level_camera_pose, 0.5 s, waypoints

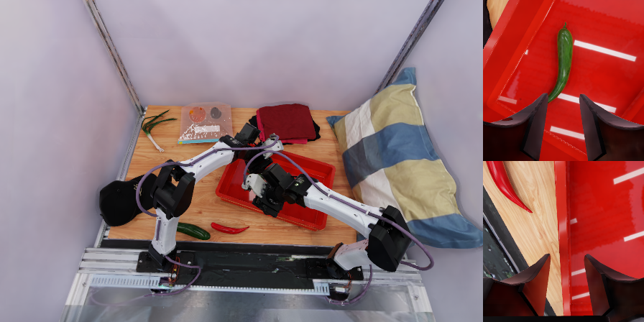R 104 884 355, -43 89 17, 36 -1 93, 45. L 86 883 523, 64 75 15, 23 0 -97, 42. Camera 995, 1 85 53, 100 -1 0
R526721339457589517536499593045 L522721381564575515523500403042

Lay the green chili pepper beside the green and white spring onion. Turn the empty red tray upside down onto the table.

R529720338456589515533500594045 L521721380564575515523500403042
